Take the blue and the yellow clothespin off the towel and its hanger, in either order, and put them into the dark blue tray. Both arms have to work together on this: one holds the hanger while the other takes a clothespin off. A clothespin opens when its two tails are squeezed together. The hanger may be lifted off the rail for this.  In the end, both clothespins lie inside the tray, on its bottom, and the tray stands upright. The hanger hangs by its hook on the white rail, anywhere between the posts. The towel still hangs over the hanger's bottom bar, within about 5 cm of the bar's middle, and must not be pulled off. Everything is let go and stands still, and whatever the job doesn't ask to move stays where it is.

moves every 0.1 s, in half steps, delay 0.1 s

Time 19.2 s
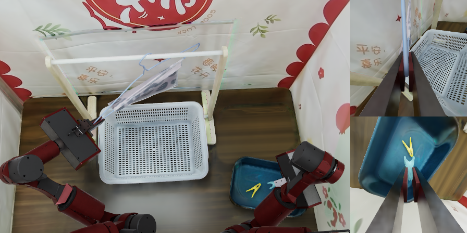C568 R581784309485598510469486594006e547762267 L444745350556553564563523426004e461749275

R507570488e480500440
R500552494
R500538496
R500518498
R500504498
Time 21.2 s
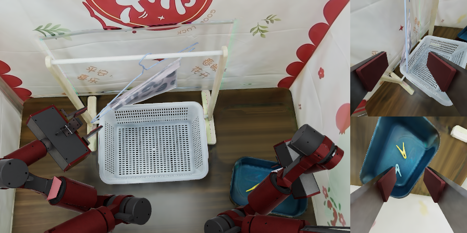C568 R577771315485598509469487594045e541752279 L441731346556553564563522426061e458742287

R500494502e486482505 L498494500
Re484486499
hold
hold
hold
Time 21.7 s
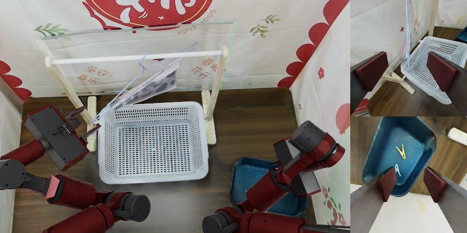C568 R577769316485598509469487594045e539750281 L440729345556553564563523426061e457741288

hold
hold
hold
hold
hold
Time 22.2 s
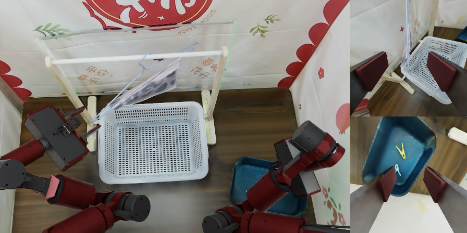C568 R577769316485598509469487594045e539750281 L440729345556553564563523426061e457741288

hold
hold
hold
hold
hold
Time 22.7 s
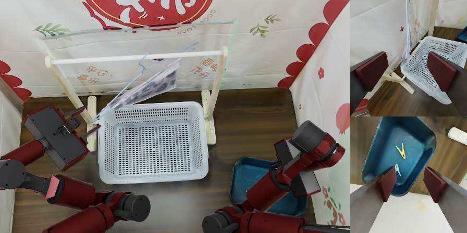C568 R577769316485598509469487594045e539750281 L440729345556553564563523426061e457741288

done
